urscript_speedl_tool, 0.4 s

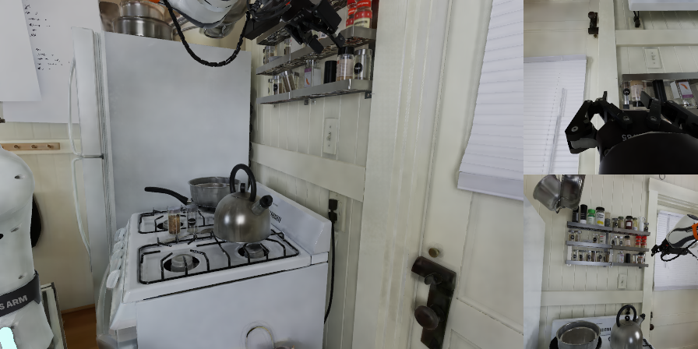R 156 -177 694, 75 57 34, -40 -3 92, 76. Camera 390, 0 18 98, 100 -2 0

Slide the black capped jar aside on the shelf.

speedl(in_tool([-0.003, -0.001, 0.004, 0.00, 0.00, 0.00]), a=5)
rq_move(31)
